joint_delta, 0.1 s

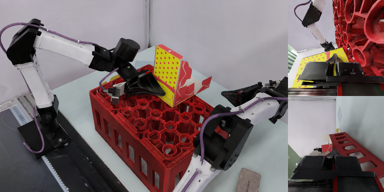R joints 0 136 124 -38 -69 38, 512 -131 216, 22 93 -29, 0 -29 -96, 0. L joints -31 85 56 2 57 116, 292 -15 259, -1 -97 -25, 6 25 -97, 0. Camera -179 -491 817, 49 58 -65, 77 -64 1

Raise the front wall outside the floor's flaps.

R503501509493477507500
